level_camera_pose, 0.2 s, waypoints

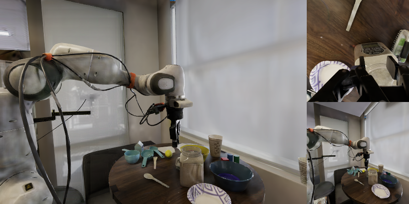R 95 233 667, 1 100 3, 32 -3 95, 40. Camera 418, 0 6 100, 100 3 0
R524558417501600503532497595040

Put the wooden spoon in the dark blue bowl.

R509571417501600501560499580040
